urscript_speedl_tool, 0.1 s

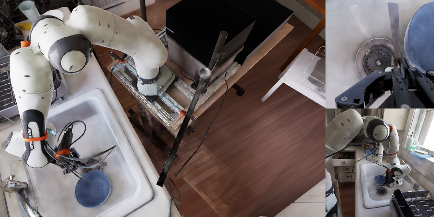R -401 1014 173, 54 83 -12, 8 -19 -98, 8. Camera 918, 0 90 43, 100 0 0

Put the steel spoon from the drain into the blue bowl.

speedl(in_tool([-0.041, 0.249, -0.035, -0.04, -0.53, -0.42]), a=5)
rq_move(254)
